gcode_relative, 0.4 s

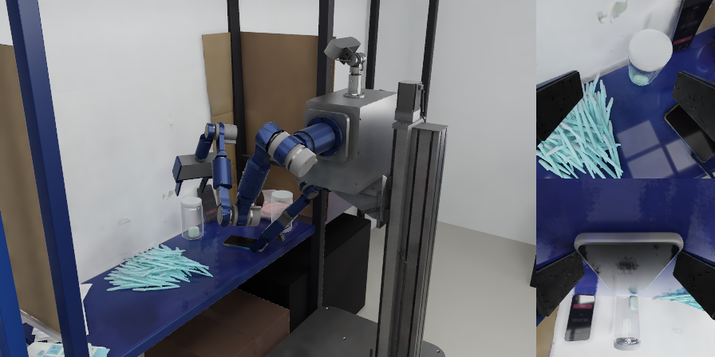R 326 68 18, 63 17 -75, -26 97 1, 86. L 530 212 232, 52 -18 -84, -40 -91 -6, 86. Camera -718 1445 906, 55 -76 -34, -81 -59 0

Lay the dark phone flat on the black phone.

T1 G91 G1 X0.9 Y-0.9 Z14.2 A-0.1 B0.1 C0.0 S86.0
